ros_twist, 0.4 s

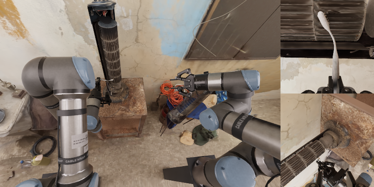R 408 -211 801, 42 69 -59, -76 -9 -65, 40. L 581 205 646, 100 -7 -5, -5 0 -100, 9. Camera 40 34 1303, 53 -12 -84, -10 -99 7

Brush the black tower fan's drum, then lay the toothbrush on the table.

right_twist: {linear: {x: 0.000, y: 0.000, z: 0.000}, angular: {x: 0.00, y: 0.00, z: 0.00}}
right_gripper: {position: 0.040}
left_twist: {linear: {x: -0.001, y: -0.002, z: -0.027}, angular: {x: 0.00, y: 0.00, z: 0.00}}
left_gripper: {position: 0.000}
